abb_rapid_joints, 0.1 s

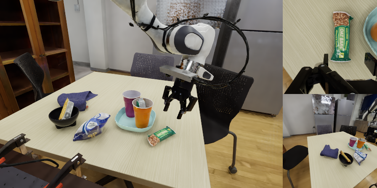R joints 0 63 -40 -80 38 106 -19, 543 -300 104, -30 19 -93, 51 86 1, 66. Camera 6 -339 436, 86 28 -43, 32 -95 4
MoveAbsJ [-0.3,62.6,-40.3,-79.5,37.5,106.3,-19.5], vmax, fine, tool0;
g_MoveTo 66.1;

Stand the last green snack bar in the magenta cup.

MoveAbsJ [-4.7,68.5,-38.8,-68.6,37.1,99.0,-14.2], vmax, fine, tool0;
g_MoveTo 67.2;
